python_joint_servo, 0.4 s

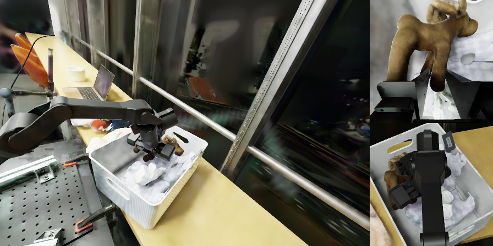R joints -4 138 130 -63 -12 -34, 546 2 106, 33 20 -92, 53 -85 1, 28. Camera 292 -401 545, 61 63 -48, 78 -58 22
arm.servo_j([-0.064, 2.410, 2.275, -1.099, -0.217, -0.592])
arm.gripper.move(0.028)

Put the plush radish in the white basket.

arm.servo_j([-0.066, 2.408, 2.274, -1.097, -0.222, -0.592])
arm.gripper.move(0.055)
